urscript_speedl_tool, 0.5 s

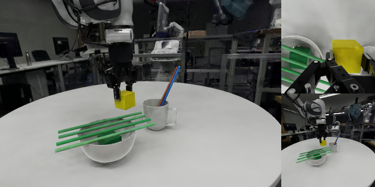R -62 163 547, 0 100 -1, 65 1 76, 48. Camera 300, -1 28 96, 100 4 0

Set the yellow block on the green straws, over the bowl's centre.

speedl(in_tool([-0.088, -0.141, 0.000, 0.00, -0.01, 0.54]), a=5)
rq_move(231)
